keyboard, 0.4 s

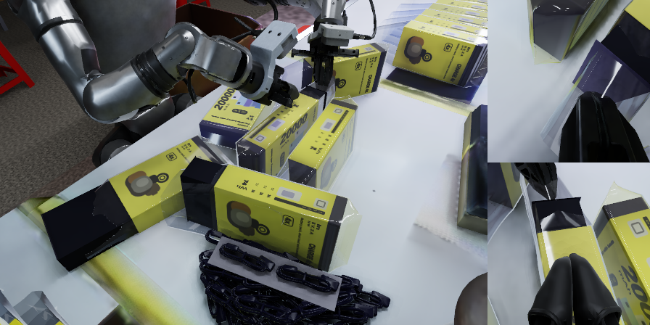R 69 325 493, 68 59 44, 62 -14 -77, 0. L 133 363 561, -11 70 -70, -99 -14 1, 0. Camera 446, -3 70 71, 100 5 0

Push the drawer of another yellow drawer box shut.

R> f1 s3 L> a1 f1 s1
